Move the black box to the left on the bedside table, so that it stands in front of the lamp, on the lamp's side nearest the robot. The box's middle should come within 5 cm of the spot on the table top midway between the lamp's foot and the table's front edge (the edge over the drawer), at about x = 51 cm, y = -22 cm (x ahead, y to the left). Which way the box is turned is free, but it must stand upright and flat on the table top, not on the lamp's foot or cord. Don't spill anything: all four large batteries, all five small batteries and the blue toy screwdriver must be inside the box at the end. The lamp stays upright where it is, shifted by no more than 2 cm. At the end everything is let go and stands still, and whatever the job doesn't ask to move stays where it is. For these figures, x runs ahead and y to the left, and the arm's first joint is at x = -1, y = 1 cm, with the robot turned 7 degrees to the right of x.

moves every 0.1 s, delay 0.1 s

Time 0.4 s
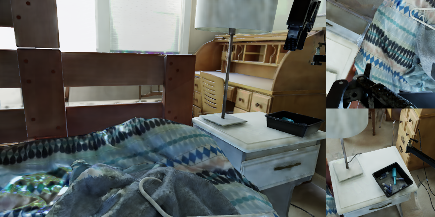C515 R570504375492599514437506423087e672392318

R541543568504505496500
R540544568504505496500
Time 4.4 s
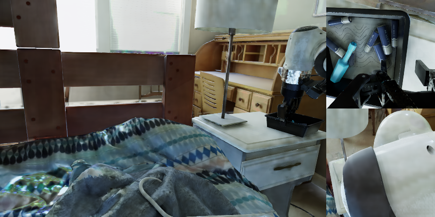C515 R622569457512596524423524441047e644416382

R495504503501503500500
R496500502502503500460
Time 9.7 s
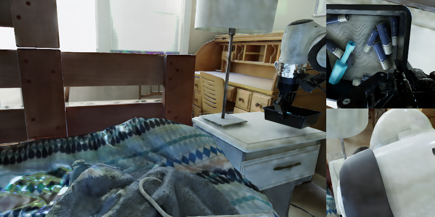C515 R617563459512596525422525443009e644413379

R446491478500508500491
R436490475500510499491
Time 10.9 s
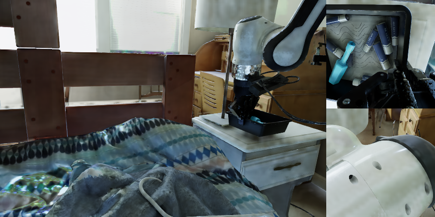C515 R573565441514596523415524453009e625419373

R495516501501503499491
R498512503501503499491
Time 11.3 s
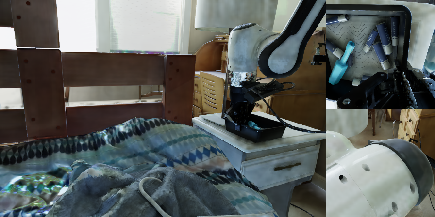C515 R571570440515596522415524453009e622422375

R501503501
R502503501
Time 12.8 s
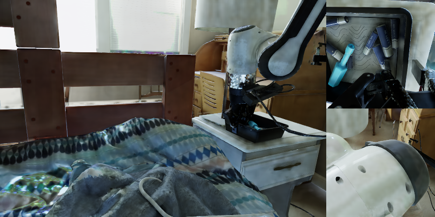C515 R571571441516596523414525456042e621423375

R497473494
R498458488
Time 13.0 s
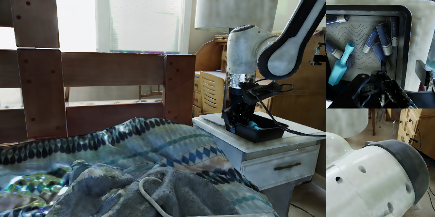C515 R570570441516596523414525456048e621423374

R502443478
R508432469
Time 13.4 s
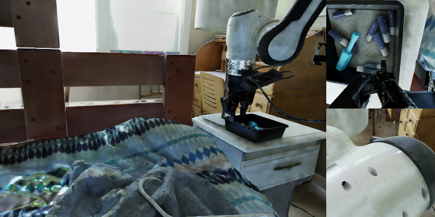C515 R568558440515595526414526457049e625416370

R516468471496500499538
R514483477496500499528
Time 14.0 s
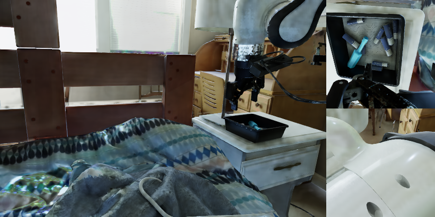C515 R571549435516595525414526456087e630409364

R504494490
R503494493
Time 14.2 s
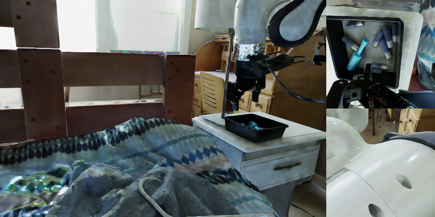C515 R571549434516596524414525456087e631408364

R503496495
R502498498
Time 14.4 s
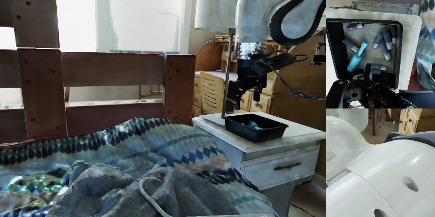C515 R572548433516596523414525456087e631408363

hold
R500502501
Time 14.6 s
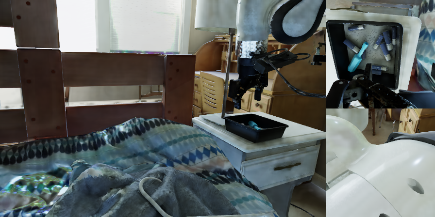C515 R572547432516596523414525456087e632407362

R499502502
R499502502
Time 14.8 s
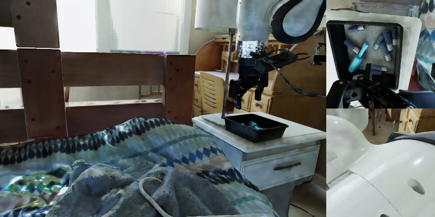C515 R573547432516596523414525456087e632407362

R499502502
R499502502
R499502502
R499502502
R499502502
R499502502
R498502502
R498501502
R498501502
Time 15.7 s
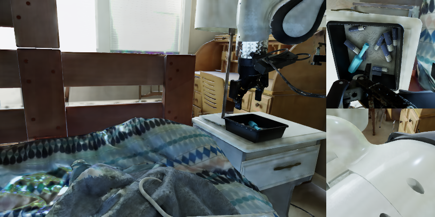C515 R573547432516596523414525456087e632407363

R498500502
R498500502
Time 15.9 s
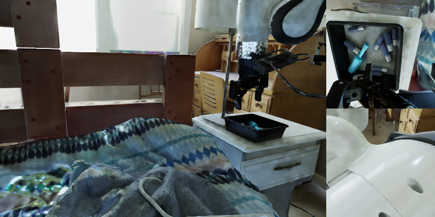C515 R573548432516596523414525456087e632407363

R498500501
hold
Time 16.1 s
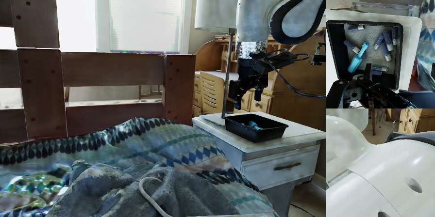C515 R572547432516596523414525456087e632407363

hold
hold
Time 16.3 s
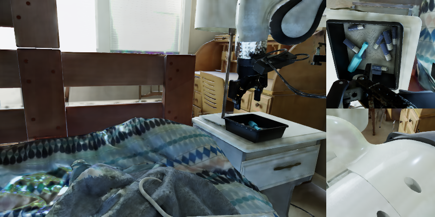C515 R572548432516596523414525456087e631407363

hold
hold
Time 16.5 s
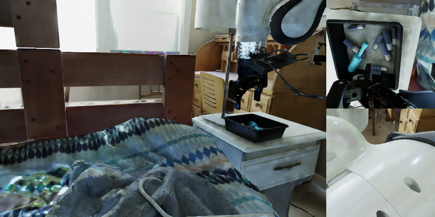C515 R572548432516596523414525456087e631407363

hold
hold
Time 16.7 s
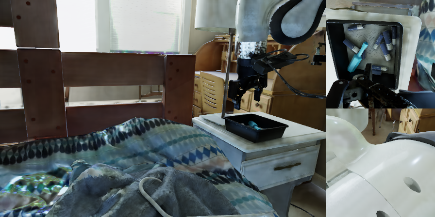C515 R572548432516596523414525456087e631407363

hold
hold
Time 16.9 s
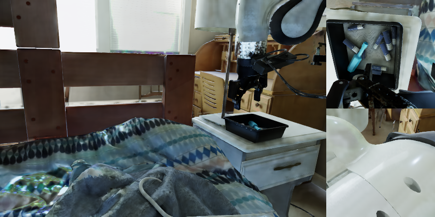C515 R572548432516596523414525456087e631407363

hold
hold
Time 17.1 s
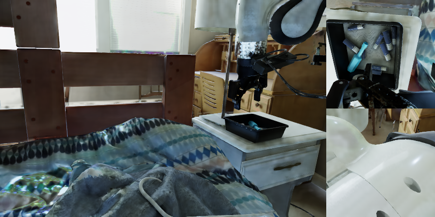C515 R572548432516596523414525456087e631407363

hold
hold
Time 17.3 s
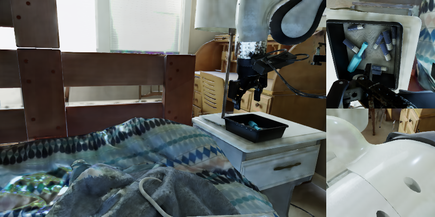C515 R572548432516596523414525456087e631407363

done
